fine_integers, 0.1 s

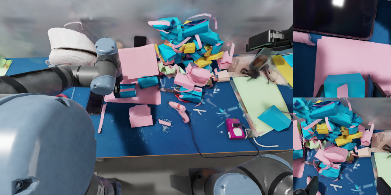R 372 -340 426, 49 0 -87, 0 -100 0, 88. L 468 120 29, -1 0 -100, 100 9 -1, 73. Camera 69 5 743, 44 -4 -90, -4 -100 3
37165,-34042,42631,30335,32,8021,8753,46765,11968,2920,-21183,-23150,60,7262

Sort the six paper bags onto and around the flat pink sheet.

37166,-34043,42633,30335,32,8022,8755,46453,12000,3025,-21176,-23179,51,7260
